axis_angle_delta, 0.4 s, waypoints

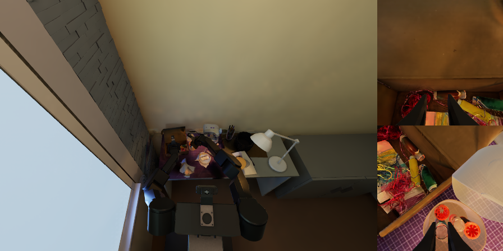R 607 74 76, 28 48 -83, 86 -51 0, 13. L 603 232 81, 77 14 -62, 18 -98 0, 23. Camera -95 61 1216, 63 3 -78, 3 -100 -2

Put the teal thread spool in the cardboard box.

right position: 0.0 0.1 4.6; rotation: 0.75 -0.30 -0.59 0.6; gripper: 1.0
left position: -5.0 -0.6 5.4; rotation: 0.20 -0.77 0.61 10.3; gripper: 2.3
